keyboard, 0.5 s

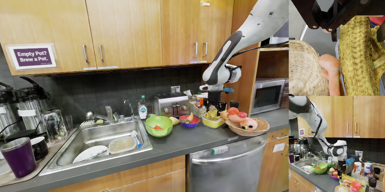R 459 303 651, 0 100 0, -34 0 94, 70. Camera 409, -2 21 98, 100 8 0

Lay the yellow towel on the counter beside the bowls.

> x63
